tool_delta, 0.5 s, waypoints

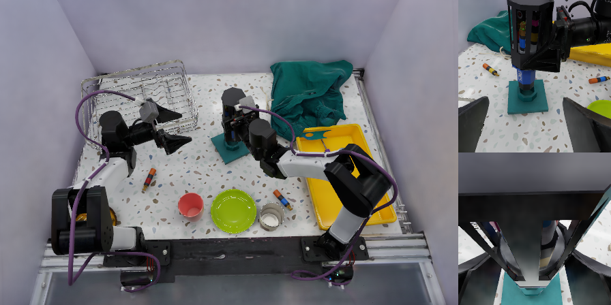R 9 788 571, -45 13 89, 89 -1 45, 69. L -142 732 499, 92 1 39, 39 -2 -92, 86. Camera 961, 0 87 49, 100 0 0

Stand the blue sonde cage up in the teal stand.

R488498502500498499459
